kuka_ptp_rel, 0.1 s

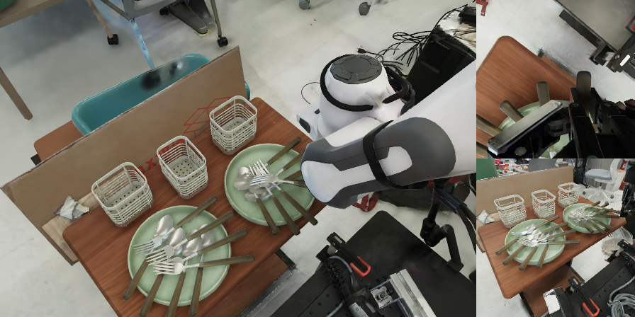R joints -10 7 -9 -145 -9 150 -51, 421 -154 91, -8 -7 -99, -65 76 -1, 14. Camera 236 252 822, 42 -35 -84, -64 -77 0

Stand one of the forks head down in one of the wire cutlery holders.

PTP_REL {A1 0.92, A2 -0.53, A3 0.58, A4 2.04, A5 -2.98, A6 -4.07, A7 0.26}
GRIP(0.2)
